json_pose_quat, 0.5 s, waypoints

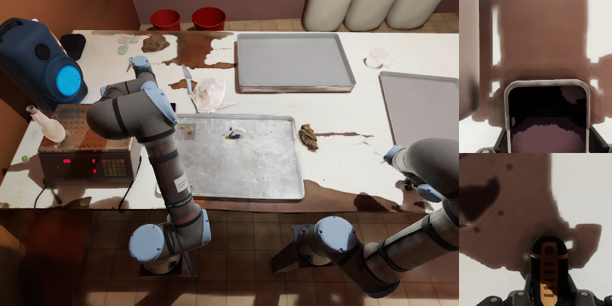R 246 -791 20, 20 -15 -97, 60 80 0, 34. L 726 388 5, 0 0 -100, 100 3 0, 77. Camera -147 48 1024, 50 -3 -87, -5 -100 0
{"right": {"position": [0.246, -0.791, 0.020], "rotation": [0.118, 0.313, 0.941, -0.040], "gripper": 0.034}, "left": {"position": [0.726, 0.388, 0.005], "rotation": [0.000, -0.697, -0.717, -0.001], "gripper": 0.077}}

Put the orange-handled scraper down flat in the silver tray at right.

{"right": {"position": [0.247, -0.793, 0.047], "rotation": [0.081, 0.311, 0.947, -0.027], "gripper": 0.000}, "left": {"rotation": [0.000, -0.697, -0.717, -0.002], "gripper": 0.037}}
